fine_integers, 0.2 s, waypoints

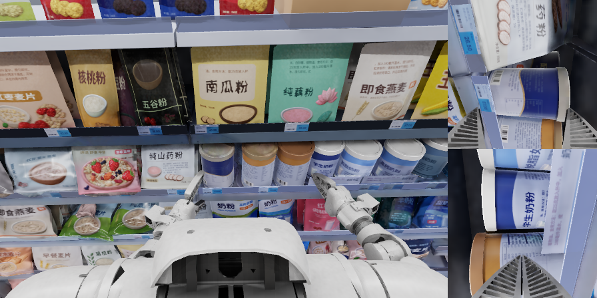R 525 -316 113, 96 24 -17, -17 -4 -99, 0. L 480 88 113, 91 -36 -17, 16 -7 98, 119. Camera -104 2 795, 76 1 -65, -1 -100 -2
52540,-31634,11287,-14531,11342,-9515,0,48042,8801,11252,15144,10250,8621,11876

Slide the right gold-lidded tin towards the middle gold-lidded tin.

54023,-34106,11160,-14587,11225,-9394,0,48054,8800,11252,15153,10243,8617,12000
